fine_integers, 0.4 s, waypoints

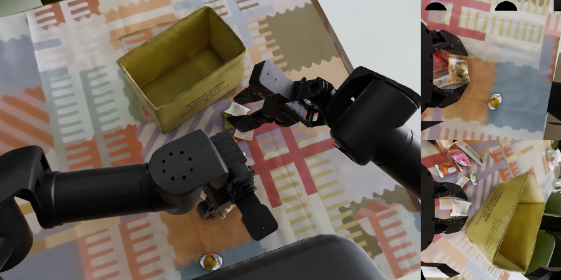R 409 -152 32, 38 49 -79, 79 -62 0, 46. L 217 -59 6, -9 -1 -100, -17 98 0, 76. Camera 151 2 793, 27 -9 -96, -33 -94 0
40913,-15214,3202,-24513,-11960,-8410,4616,21718,-5928,586,2670,-30381,64,7574

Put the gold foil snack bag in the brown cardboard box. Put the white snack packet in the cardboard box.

40883,-15221,3166,-24542,-12026,-8468,3854,21754,-6006,545,2672,-30409,45,6829
